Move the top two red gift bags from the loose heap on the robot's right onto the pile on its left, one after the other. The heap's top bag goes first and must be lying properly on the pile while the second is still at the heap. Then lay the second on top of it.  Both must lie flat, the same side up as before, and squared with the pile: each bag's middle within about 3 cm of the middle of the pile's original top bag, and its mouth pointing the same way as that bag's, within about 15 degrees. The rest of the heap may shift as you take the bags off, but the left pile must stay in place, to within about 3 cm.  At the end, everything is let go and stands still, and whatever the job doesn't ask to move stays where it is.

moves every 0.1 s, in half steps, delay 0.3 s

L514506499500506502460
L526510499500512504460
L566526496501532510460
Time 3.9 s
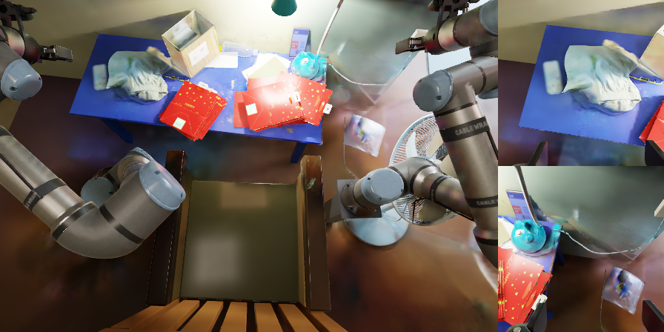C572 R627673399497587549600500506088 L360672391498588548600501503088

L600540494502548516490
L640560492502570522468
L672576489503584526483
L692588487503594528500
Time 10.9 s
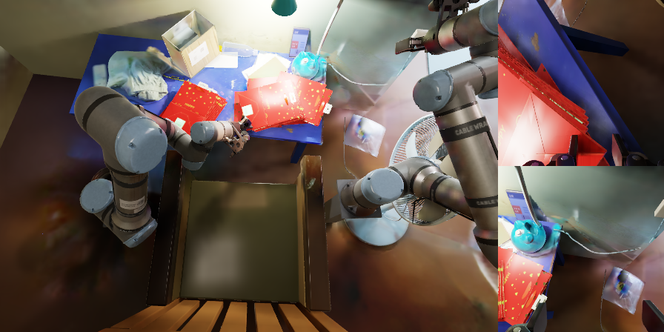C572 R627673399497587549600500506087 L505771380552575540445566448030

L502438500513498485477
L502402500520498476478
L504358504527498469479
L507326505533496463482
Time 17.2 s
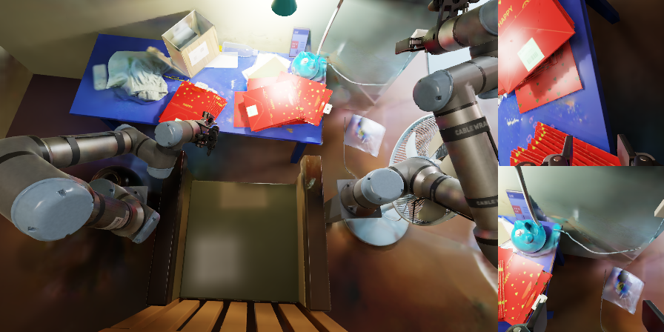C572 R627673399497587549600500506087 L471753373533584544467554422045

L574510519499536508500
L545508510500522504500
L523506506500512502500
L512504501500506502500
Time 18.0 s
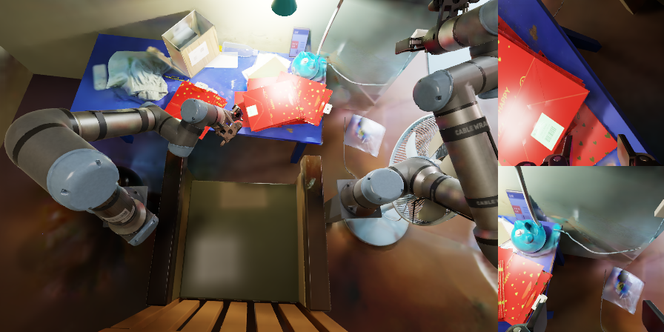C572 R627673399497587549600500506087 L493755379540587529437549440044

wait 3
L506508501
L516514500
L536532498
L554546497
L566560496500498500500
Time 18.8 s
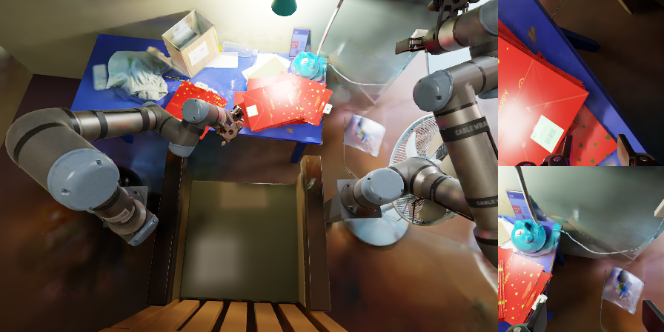C572 R627673399497587549600500506087 L494755379539587529436549440044

L574570497
L570570497
L562566500
L546556501
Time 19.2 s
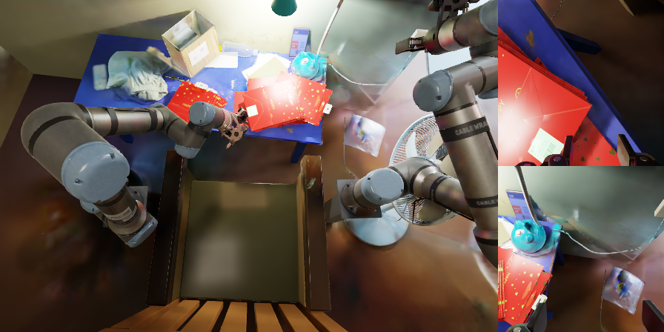C572 R627673399497587549600500506087 L499760378539587529436549440044

L532546503
L520532504
L512522503
L498514500
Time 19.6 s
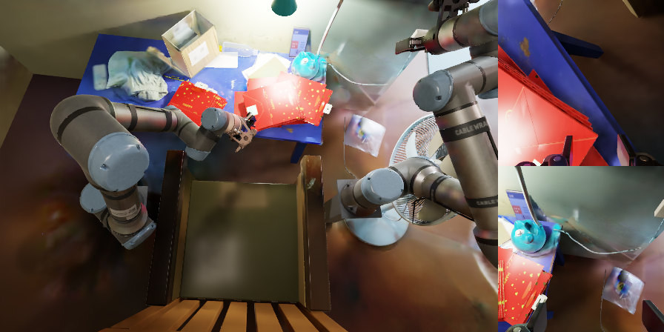C572 R627673399497587549600500506087 L507768378539587529436549440044

L488510497
L475508494
L467510493
L471506495
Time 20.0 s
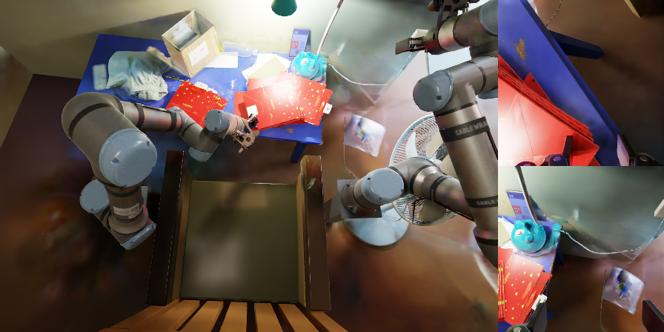C572 R627673399497587549600500506087 L508771379539587529437549440044

L478504496
L486504497
L492502499
L494502499
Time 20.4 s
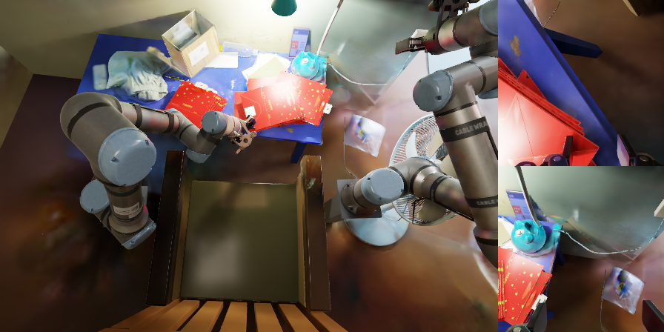C572 R627673399497587549600500506087 L506772378539587530437549440045

hold
hold
hold
hold
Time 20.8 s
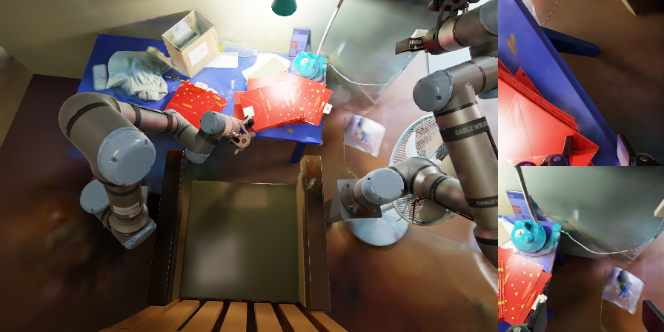C572 R627673399497587549600500506087 L504773378539587529437549440045

L502500500507498493500
L506500499515498485500
L510498503524496476488
L513494507529496469488
L511494505524498474460
L506492503516498480460
L502496500509500489464
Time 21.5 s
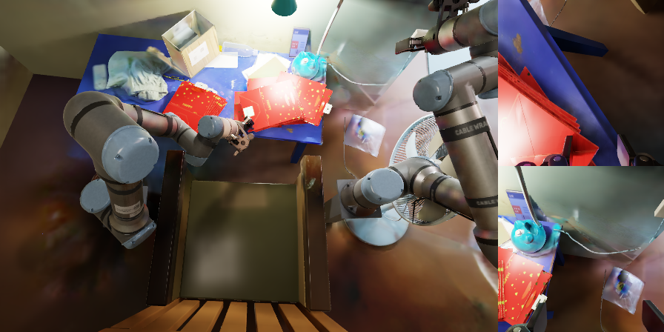C572 R627673399497587549600500506087 L505772378543583534440555442045

L500498500505500493468
L498490498503500494478
L498476500505500491478
L498436500513498485479
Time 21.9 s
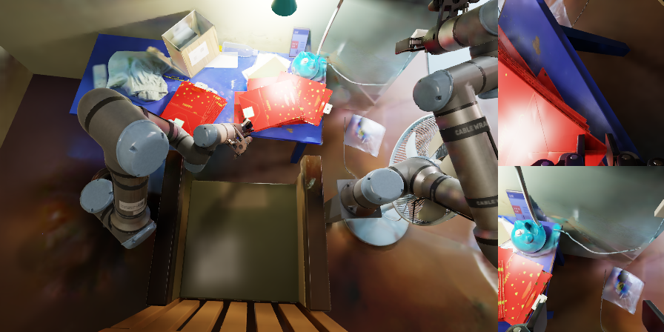C572 R627673399497587549600500506087 L506771379551576542446565447022

L500400502520498476490
L502356504529498469481
L505324508533496463483
L505302510535496462486
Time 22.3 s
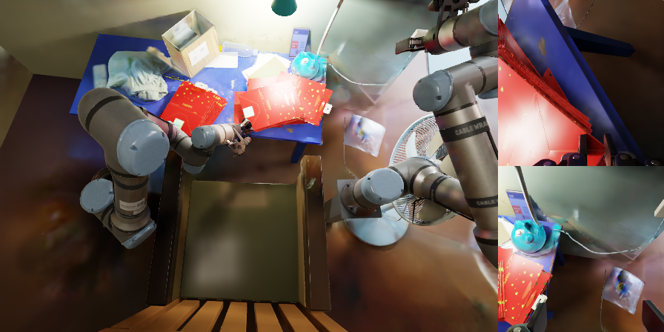C572 R627673399497587549600500506087 L506768379553573543448568449018

L503290512535494462490
L485288510529488467492
L465290507525484469494
L414328500514468479500
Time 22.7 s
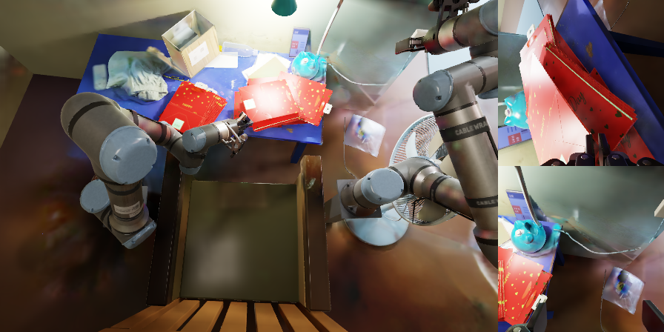C572 R627673399497587549600500506087 L507749379562559553459581458007

L371366493505456485500
L330410488495444490500
L306442485489436491500
L291468482485430491500
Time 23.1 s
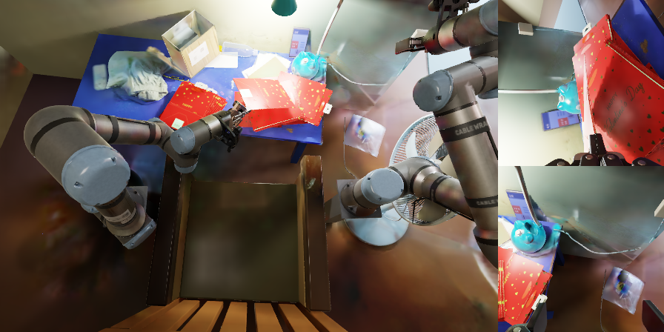C572 R627673399497587549600500506087 L503725380564545562472589464002

L283484479483428492498
L279496479483428492498
L279504477483428492498
L291512478485432491498
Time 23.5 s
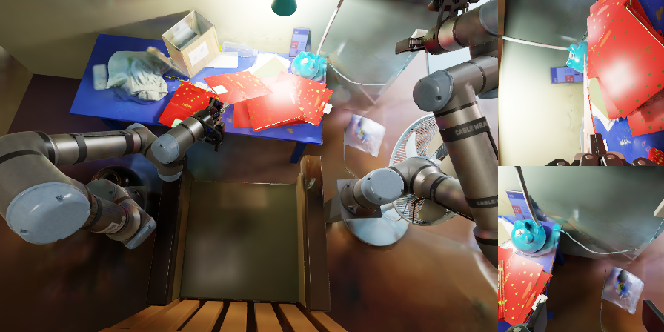C572 R627673399497587549600500506087 L481716379548545575486589456002

L305516479487436491498
L344516483491448493498
L380516486493460495498
L423512491496474496498
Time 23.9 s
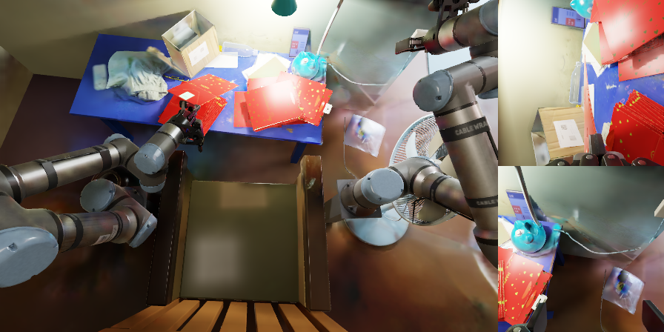C572 R627673399497587549600500506087 L455716377526549583503585448002

L453508495498484496498
L476504496498490498498
L488502499
L494500499
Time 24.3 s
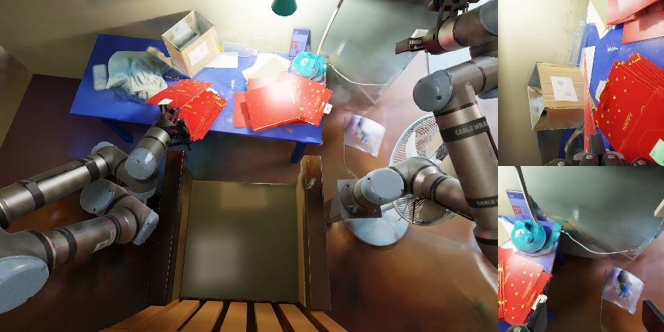C572 R627673399497587549600500506087 L440718375512552585515583447002

hold
hold
hold
hold
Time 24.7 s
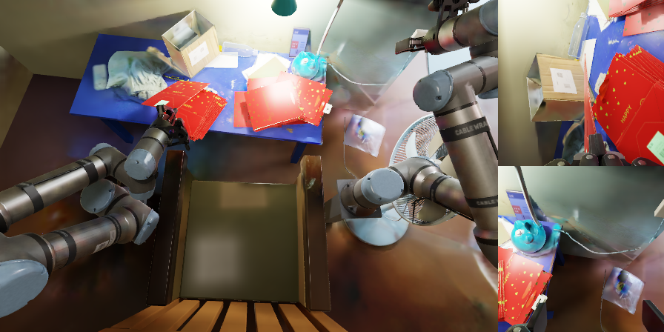C572 R627673399497587549600500506087 L437718375510552585517583447002

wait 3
L501510510500504500498
L500518520500506500498
L500536540502512498498
L499550556502514498498
L507584525488516499498
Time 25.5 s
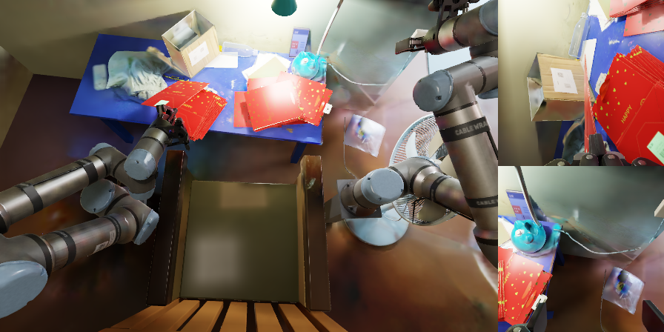C572 R627673399497587549600500506087 L438718375510552585517583447002

L513612489476514500498
L520642460462514502498
L526660441454512502498
L528664441452510503498
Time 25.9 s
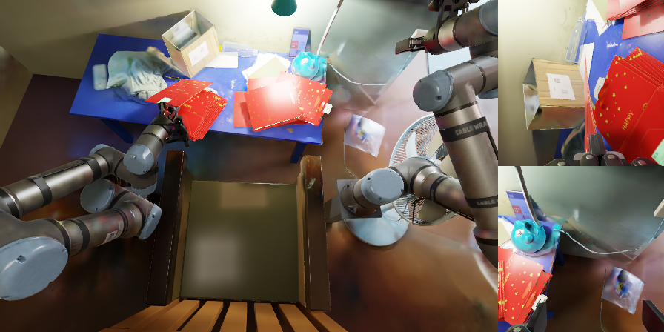C572 R627673399497587549600500506087 L438724380515553584515582445002

L527658447454510502500
L524638459460508502495
L521620470466508503494
L516592480474506503494
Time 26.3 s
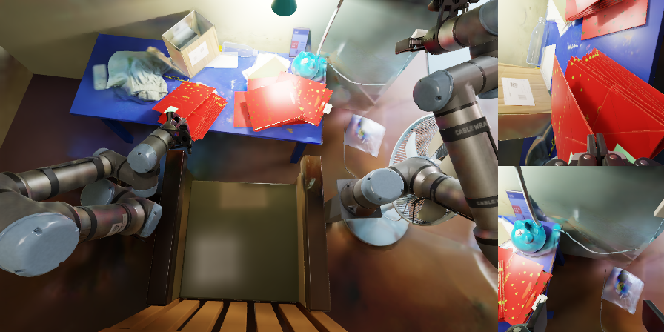C572 R627673399497587549600500506087 L441741375519566573511572432005

L511570487480504502493
L507542489486502501519
L503522492492500501519
L501510494494500501519
